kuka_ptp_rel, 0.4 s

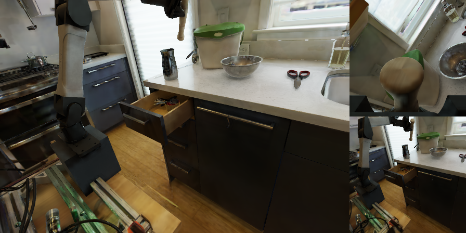R joints 4 116 116 -15 26 56, 610 6 326, 90 -37 -23, -41 -53 -74, 36. Camera -101 -576 314, 60 62 -50, 65 -74 -13

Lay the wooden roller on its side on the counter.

PTP_REL {A1 -4.05, A2 5.10, A3 3.10, A4 -8.30, A5 -5.15, A6 14.49}
GRIP(0.0)
